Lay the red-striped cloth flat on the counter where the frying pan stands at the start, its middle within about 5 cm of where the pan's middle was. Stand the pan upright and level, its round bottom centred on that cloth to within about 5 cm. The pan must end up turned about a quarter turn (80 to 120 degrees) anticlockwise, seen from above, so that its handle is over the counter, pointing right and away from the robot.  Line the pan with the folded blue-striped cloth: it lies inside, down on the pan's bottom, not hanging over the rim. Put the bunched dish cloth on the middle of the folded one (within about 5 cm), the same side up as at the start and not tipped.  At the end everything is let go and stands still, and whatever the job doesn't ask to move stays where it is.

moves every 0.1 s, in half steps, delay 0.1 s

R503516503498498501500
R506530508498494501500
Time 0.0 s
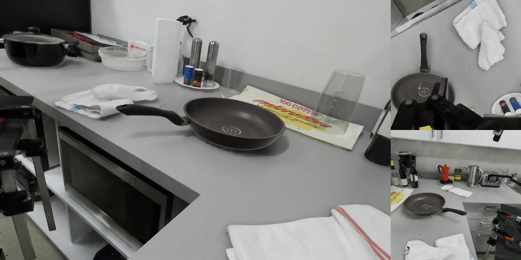C525 R428459405512598517452491587089e335407310

R513568518496486501493
R519602529493480501493
R525642536491472502486
R528668542490468503493
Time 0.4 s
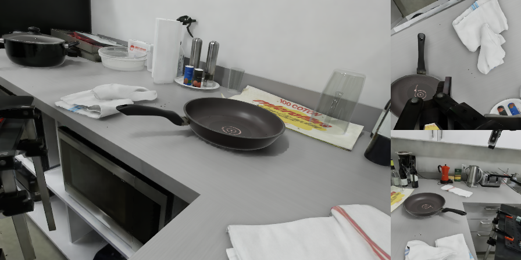C525 R430470408510598515447492584080e340403313

R532682544488464505486
R531688547488464505493
R533688548485462504486
R534686550485462504493
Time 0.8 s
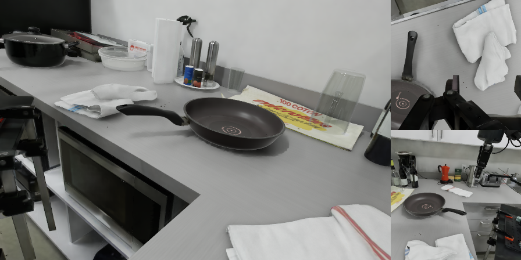C525 R434492413506599512435495576066e351397321

R535686551485462504485
R535686551487462506490
R535680551487462506486
R539674553488464505493
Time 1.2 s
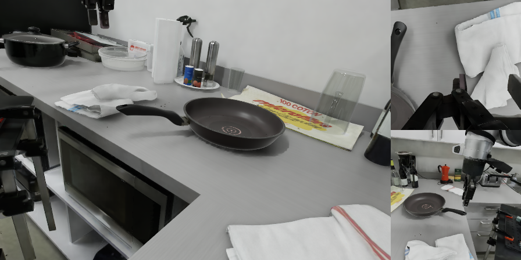C525 R438519419503600506423499564052e372392337

R537646550491468505490
R532622544494474505500
R524582535495482504500
R521550525497488503500
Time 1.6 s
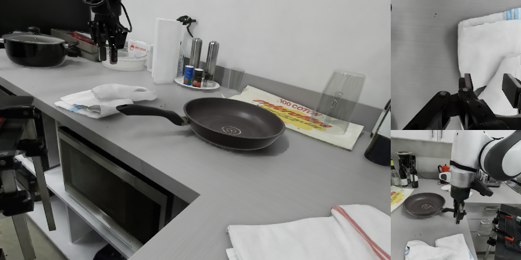C525 R441542425500600500414500551041e393396353

R516522516500494500500
R514506507
R511498501
R510498497
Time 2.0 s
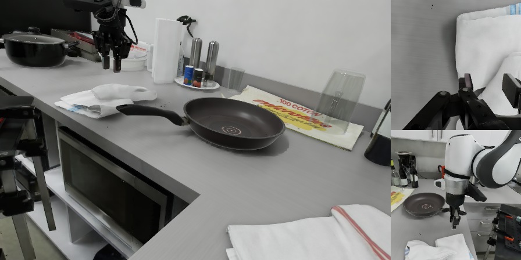C525 R442545428498600500413499549041e399399357

R509498495
R508498494
R505498496
R502500496
